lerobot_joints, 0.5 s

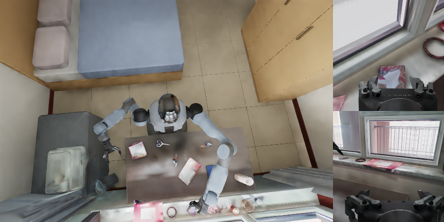R joints -93 71 102 117 27 -29 -74, 303 -458 271, 90 34 -26, 36 -93 2, 103. L joints 125 65 -69 -65 -118 30 13, 741 130 213, 48 -33 -81, -57 -82 0, 71. Camera 259 -37 1634, -24 2 -97, 10 100 0
{"right_j1.pos": -92.7, "right_j2.pos": 71.3, "right_j3.pos": 101.7, "right_j4.pos": 117.2, "right_j5.pos": 26.8, "right_j6.pos": -29.4, "right_j7.pos": -73.9, "right_grip.pos": 100, "left_j1.pos": 124.7, "left_j2.pos": 65.4, "left_j3.pos": -69.4, "left_j4.pos": -64.9, "left_j5.pos": -118.2, "left_j6.pos": 30.4, "left_j7.pos": 13.1, "left_grip.pos": 69}

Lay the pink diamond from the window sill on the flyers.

{"right_j1.pos": -92.7, "right_j2.pos": 71.3, "right_j3.pos": 101.7, "right_j4.pos": 117.2, "right_j5.pos": 26.8, "right_j6.pos": -29.4, "right_j7.pos": -73.9, "right_grip.pos": 100, "left_j1.pos": 128.3, "left_j2.pos": 66.9, "left_j3.pos": -69.2, "left_j4.pos": -61.4, "left_j5.pos": -117.2, "left_j6.pos": 28.4, "left_j7.pos": 14.8, "left_grip.pos": 81}
